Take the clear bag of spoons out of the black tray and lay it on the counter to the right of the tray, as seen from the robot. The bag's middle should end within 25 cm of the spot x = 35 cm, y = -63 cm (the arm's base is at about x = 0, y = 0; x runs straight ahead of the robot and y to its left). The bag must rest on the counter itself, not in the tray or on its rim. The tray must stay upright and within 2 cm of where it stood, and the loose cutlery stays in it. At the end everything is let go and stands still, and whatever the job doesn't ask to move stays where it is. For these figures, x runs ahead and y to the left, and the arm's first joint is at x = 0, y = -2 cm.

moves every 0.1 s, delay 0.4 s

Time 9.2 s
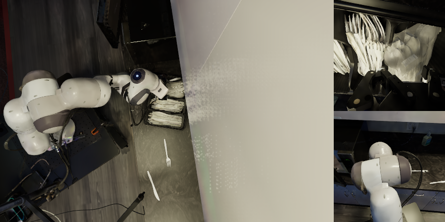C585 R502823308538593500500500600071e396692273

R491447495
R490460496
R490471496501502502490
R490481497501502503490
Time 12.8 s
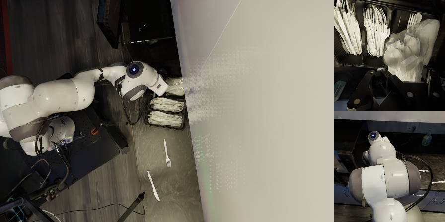C585 R503798306537593500502500600071e385683266

R510500468
R511500467
R513500461
R512500466
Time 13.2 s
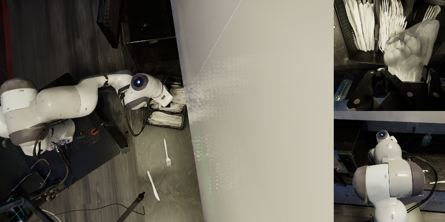C585 R508797292537593499502500600071e386683263

R513500465
R514500464
R515500461
R513500468
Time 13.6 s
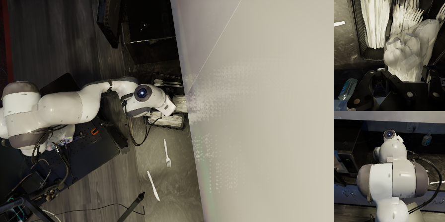C585 R511797281537593499502500600071e387683260

R513501467
R514501467
R515501463
R513500470
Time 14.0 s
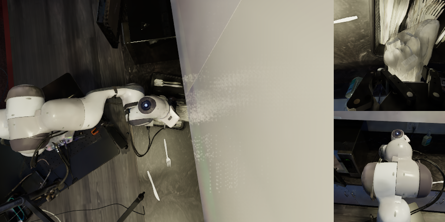C585 R515797269537593499502500600071e389684258

R513500468
R514500467
R515500462
R512501470
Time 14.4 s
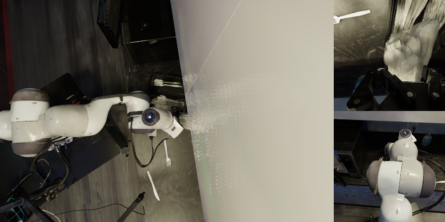C585 R519797258538593499502500600071e391685255

R512501468
R512501468
R514501463
R512501470
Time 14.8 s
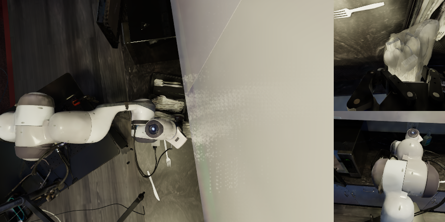C585 R524797247539592498502501600071e394687252

R513502468
R514503467
R515504463
R513503470
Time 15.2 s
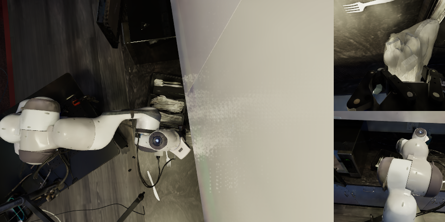C585 R527797235539592498502501600071e397689248

R513506469
R514508468501500501490
R516510464
R513509471
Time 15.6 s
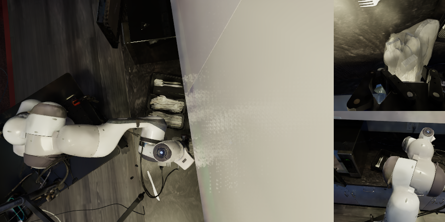C585 R531798224538592498502501600071e400692244

R514512469
R515515468503499502490
R515516466503499502490
R516520463503499501490
